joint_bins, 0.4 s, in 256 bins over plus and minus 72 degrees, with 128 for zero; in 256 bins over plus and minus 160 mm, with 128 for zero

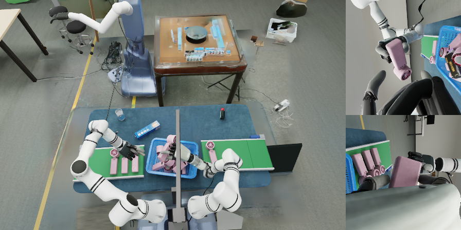R joints 55 -101 4 -77 -113 102 -13, 279 51 354, 8 96 -28, 6 28 96, 49, tips 0 91 128, -13 128 154, -14 79 84, -31 80 76, -48 86 70. L joints -51 -50 -59 -64 -133 95 116, 301 172 347, -8 -99 -11, 9 10 -99, 65, tips 18 80 135, 33 139 146, 27 79 92, 41 82 81, 57 89 63. Camera -125 12 1394, 54 -3 -84, -8 -100 -2

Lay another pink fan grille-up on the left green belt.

141 127 133 146 114 141 131 0 128 128 128 128 128 128 128 128 128 128 128 128 128 128 128 124 111 122 141 115 130 133 170 128 128 128 128 129 128 128 128 128 128 128 128 128 128 128
